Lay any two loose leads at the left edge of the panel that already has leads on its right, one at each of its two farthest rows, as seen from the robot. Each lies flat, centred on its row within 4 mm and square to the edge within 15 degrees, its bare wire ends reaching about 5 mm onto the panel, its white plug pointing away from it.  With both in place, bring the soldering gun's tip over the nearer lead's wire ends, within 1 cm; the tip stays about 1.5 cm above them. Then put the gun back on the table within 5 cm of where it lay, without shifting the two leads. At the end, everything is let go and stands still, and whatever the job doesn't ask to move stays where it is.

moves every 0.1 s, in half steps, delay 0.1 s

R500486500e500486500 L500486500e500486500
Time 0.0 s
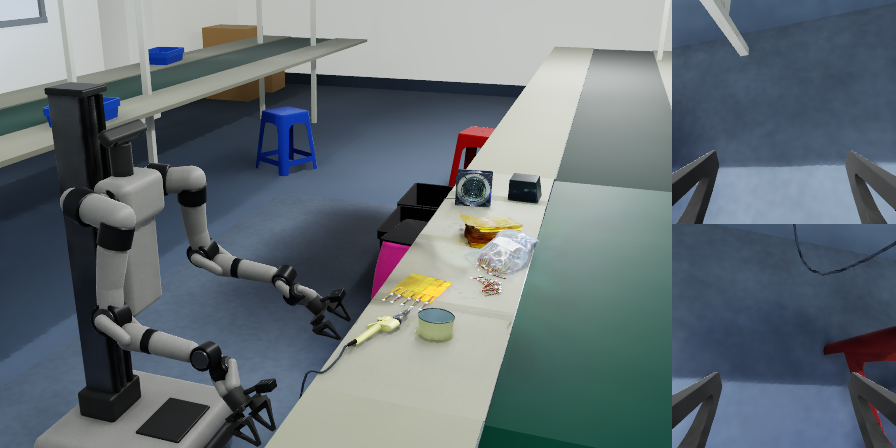C520 R459784635563570465470481407089e354725683 L508780767574566488466523409090e394725796

R500474500e500472500 L499472496e500472500
R500462500e500462500 L499462496e499462498
R500458500e500458500 L501458497e499458498
R501458502e501456502 L501456497e500456500
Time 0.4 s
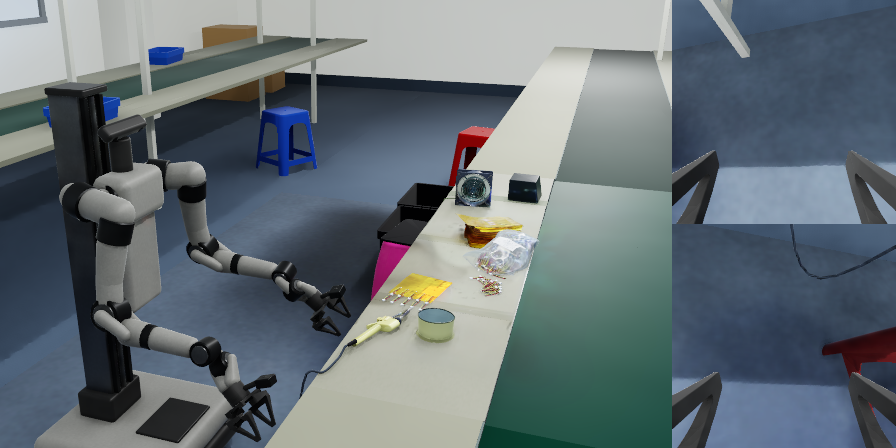C520 R459780635563570465470481407089e354722683 L508776767574566488466523409090e394721796

R501458502e501456502 L499454498e500456500
R501458502e500456500 L499456498e500456500
R500460500e500456500 L499458498e500458500
R500458500e500458500 L499456496e499458498
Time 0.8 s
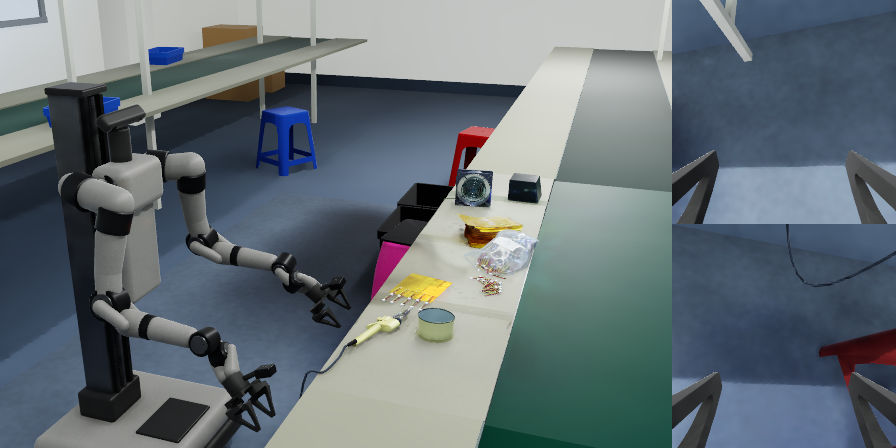C520 R459773635563570465470481407089e354715683 L508769767574566488466523409090e394714796

R500458500e500456500 L499456496e499458498
R500458500e500456500 L501454497e500456500
R500458500e500456500 L501454497e502456499
R500458500e500456500 L501456497e500456500
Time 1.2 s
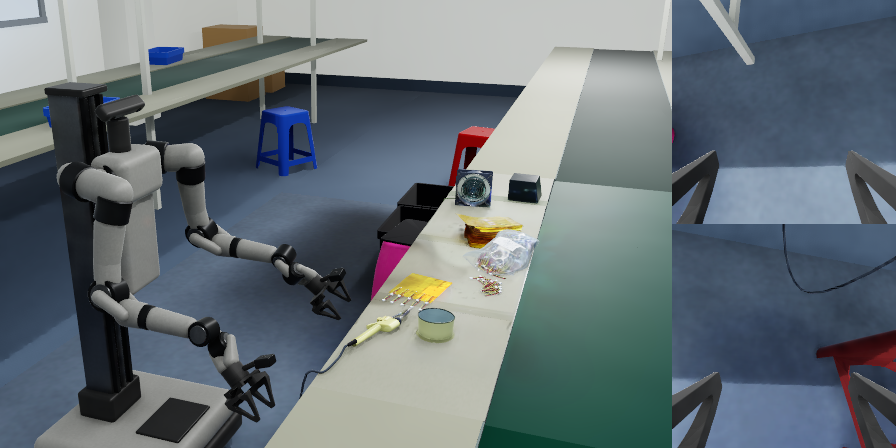C520 R459766635563570465470481407089e354708683 L508762767574566488466523409090e394707796

R502458499e500456500 L501456496e499456498
R501458502e501458502 L499456496e499458498
R501456502e501458502 L499456498e500458500
R500458500e500456500 L499456498e500456500
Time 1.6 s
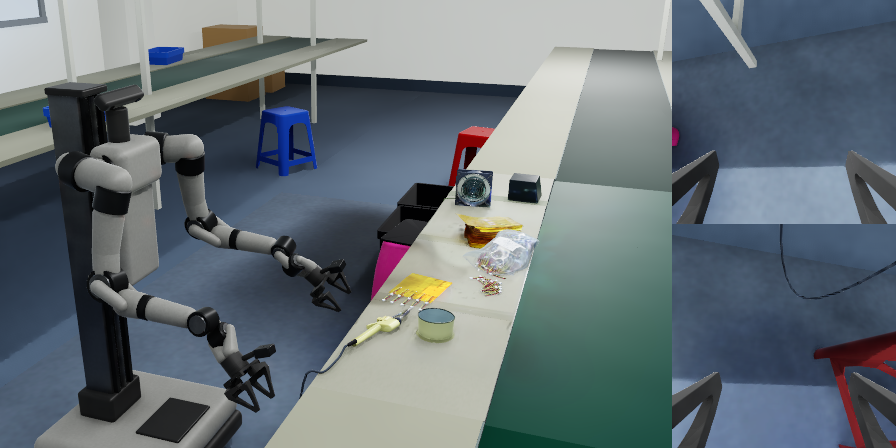C520 R459759635563570465470481407089e354701683 L508755767574566488466523409090e394700796

R500458500e500456500 L501456497e500456500
R500458500e500456500 L501456497e499456498
R501458502e500456500 L501456496e499458498
R501458502e500456500 L499456498e500458500
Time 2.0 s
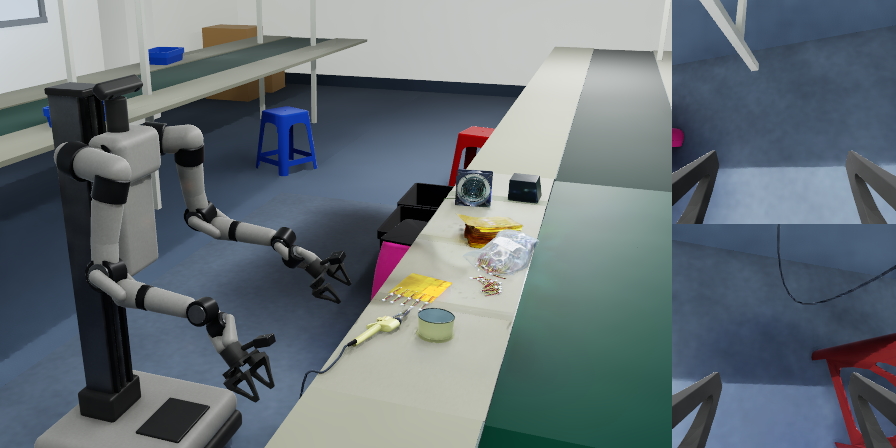C520 R459752635563570465470481407089e354694683 L508748767574566488466523409090e394693796

R500458500e500456500 L500456500e500456500
R500458500e501456502 L499456498e500456500
R501458502e501456502 L499456498e500458500
R501458502e500458500 L499456498e500458500
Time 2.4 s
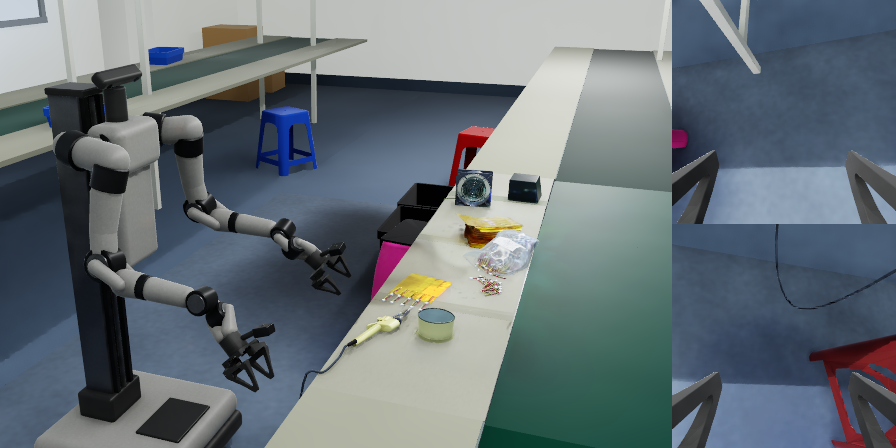C520 R459745635563570465470481407089e354687683 L508741767574566488466523409090e394686796

R500458500e500458500 L499458498e500458500
R500458500e500456500 L501456496e499456498
R500458500e500456500 L501454496e499456498
R500458500e500456500 L501456497e500456500
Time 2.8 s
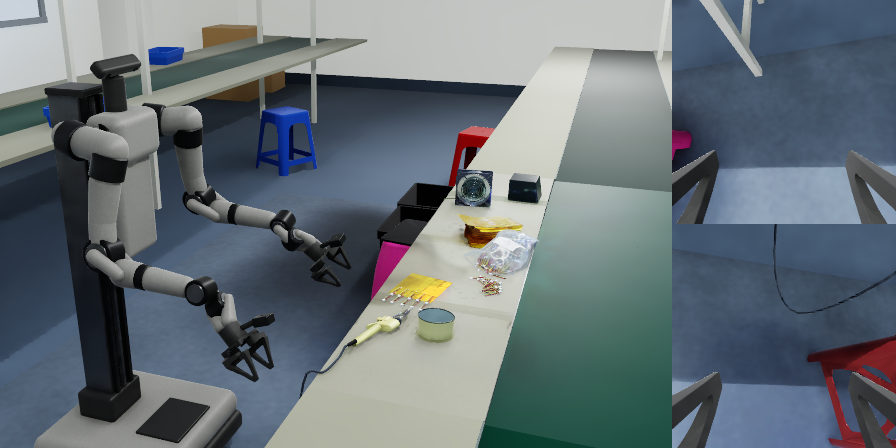C520 R459738635563570465470481407089e354680683 L508734767574566488466523409090e394679796

R501458502e501456502 L499456498e500456500
R503458501e501456502 L499456498e500458500
R500458500e500456500 L499456496e500458500
R500456500e500456500 L501456497e499458498
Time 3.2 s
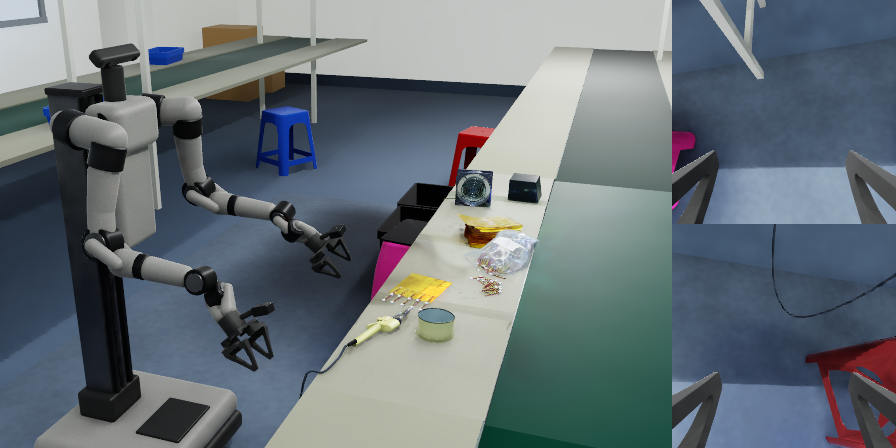C520 R459731635563570465470481407089e354673683 L508727767574566488466523409090e394672796

R500458500e500456500 L501456496e499456498
R500458500e500456500 L499456498e500456500
R500458500e500456500 L500456500e500456500
R501458502e500456500 L499458498e500458500
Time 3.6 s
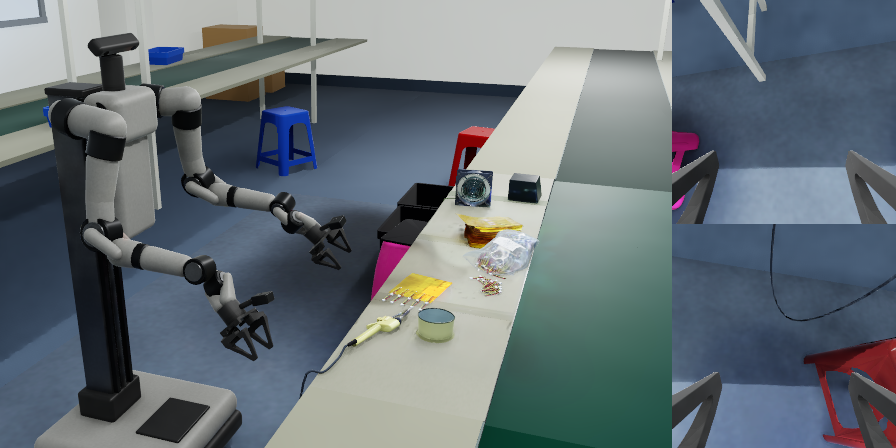C520 R459724635563570465470481407089e354666683 L508720767574566488466523409090e394665796

R500458500e501458502 L499456498e500458500
R500458500e501458502 L499456498e500458500
R501458502e500456500 L501456496e499456498
R501458502e500456500 L501454496e499456498
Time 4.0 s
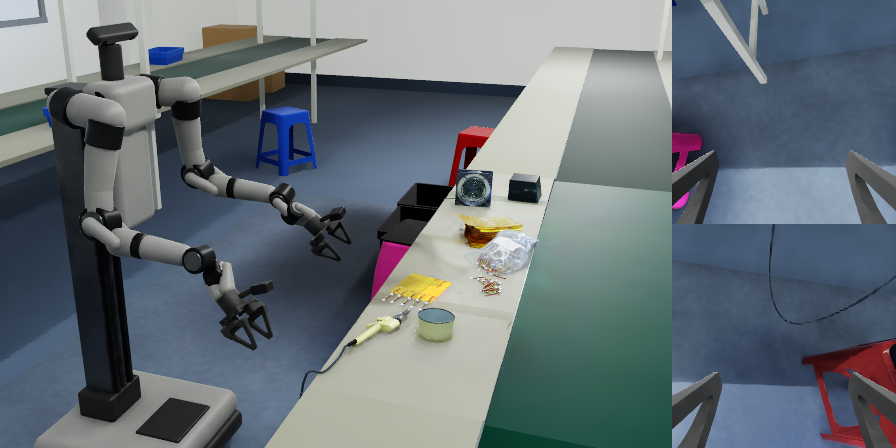C520 R459717635563570465470481407089e354659683 L508713767574566488466523409090e394658796

R500458500e500456500 L499456498e500456500
R500458500e500456500 L499456498e500456500
R500458500e500456500 L501456497e500458500
R501458502e500458500 L501456496e499458498
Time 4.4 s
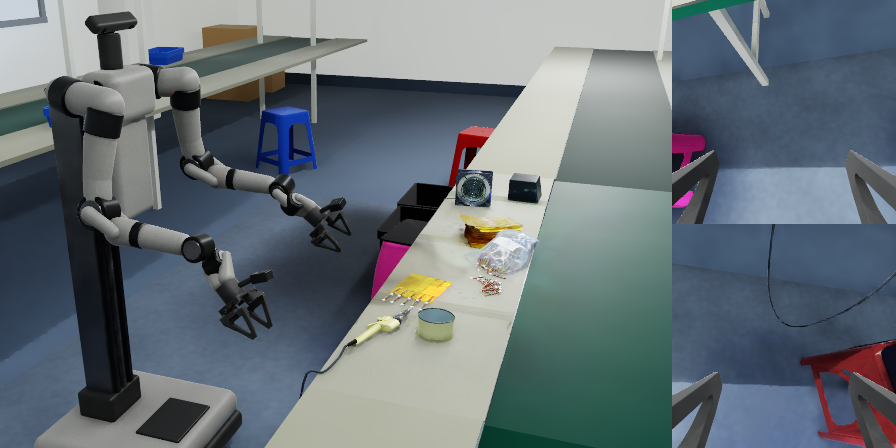C520 R459710635563570465470481407089e354652683 L508706767574566488466523409090e394651796

R501458502e501458502 L499458498e499458498
R503458501e503456501 L499456498e500456500
R501458502e500456500 L500456500e500456500
R500458500e500456500 L499456498e500456500
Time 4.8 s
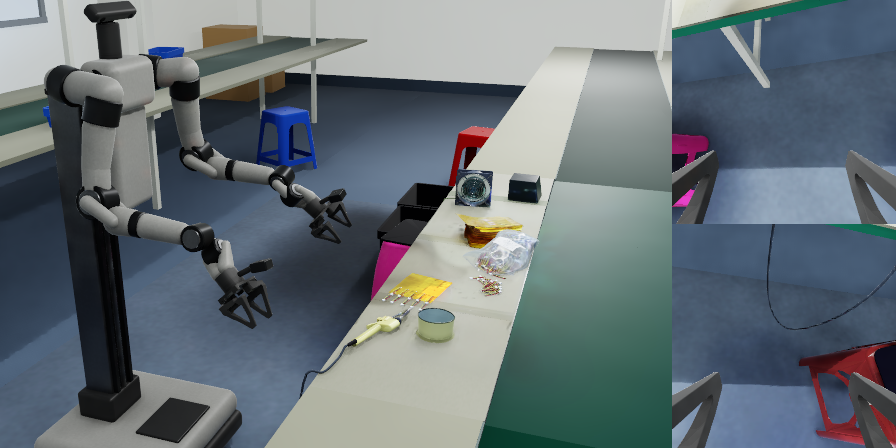C520 R459703635563570465470481407089e354645683 L508699767574566488466523409090e394645796

R500462500e500460500 L499460498e500460500
R500474500e500474500 L501474497e500474500
R500488500e500488500 L501486496e499488498
Re500496500 L499496496e499496498
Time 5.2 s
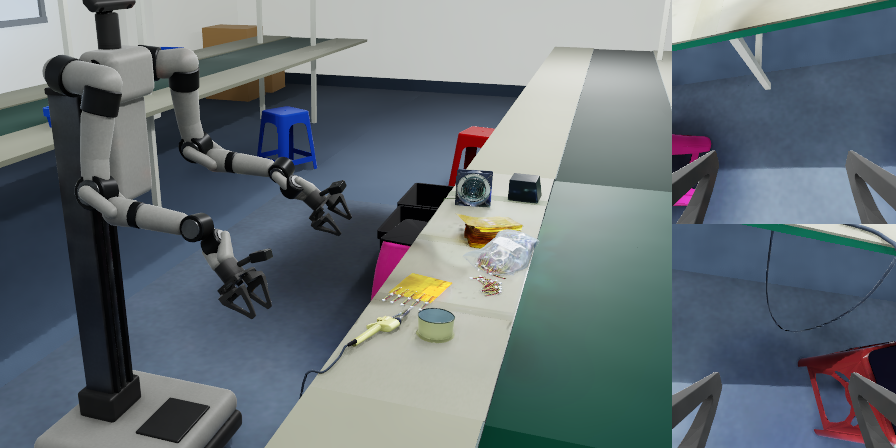C520 R459698635563570465470481407089e354639683 L508693767574566488466523409090e394639796

Re500498500 Le500500500
Re500500500 Le500500500
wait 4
R493494509501490502461 L492496501501506502465
R483490519500482506461 L482492502501512504465
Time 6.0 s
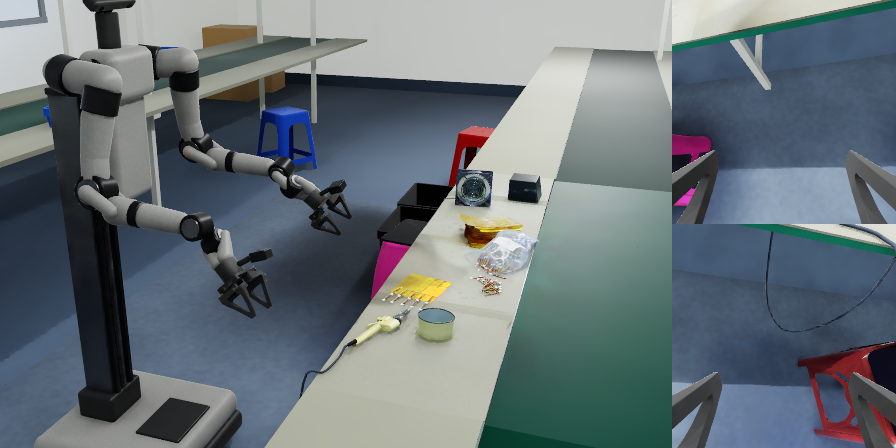C520 R459697635563570466470481406082e353639682 L508693767574566488465523409082e394639797

R468486530501470510476 L468488505503520508479
R458488538502464512500 L450498509506526513500
R450490538501462515500 L444498511507530514500
R449492541500462517500 L447494512507530514500
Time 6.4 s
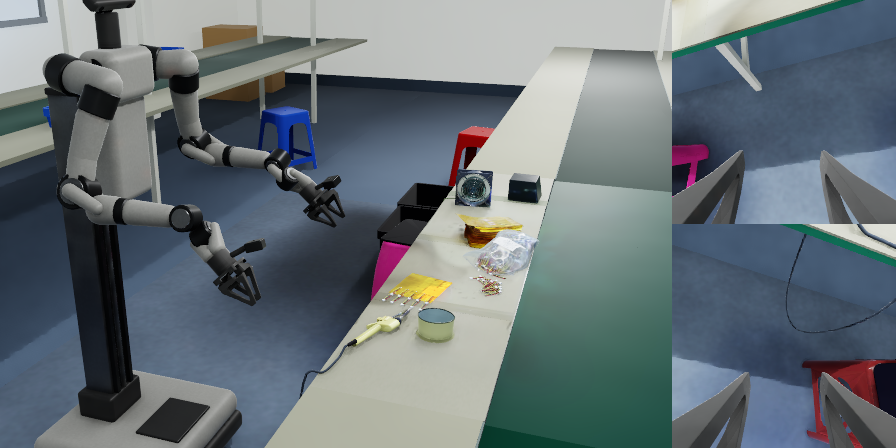C520 R454693641565573479491480402049e344637675 L503689768569569479452523415053e392637805

R451490542501462516500 L447492512507530514500
R452486540501462515500 L444492509507530514500
R452486538501460515500 L444494509507528514500
R450488540501460515500 L444494509507528514500
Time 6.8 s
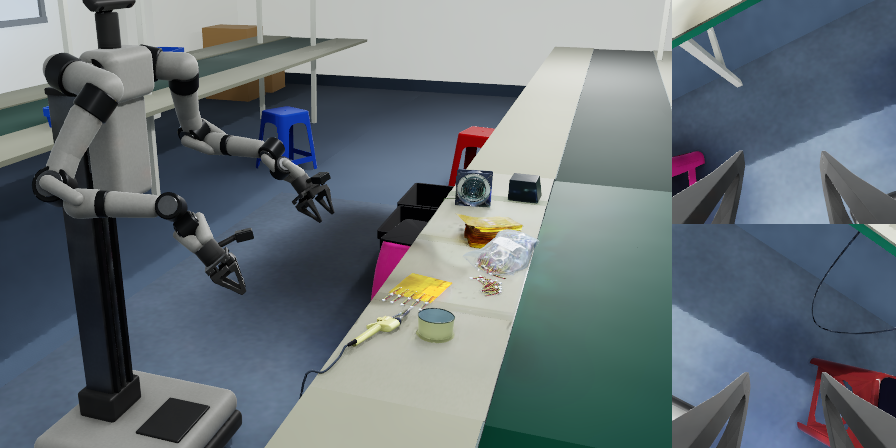C520 R446690649562579497520480404049e335630665 L493687769558576469433521428053e389632818

R450488540501462515500 L444492511505530515500
R454486544501460515500 L445492513507530514500
R454486545501460515500 L448492514506530513500
R455484541500460513500 L449488511506530513500
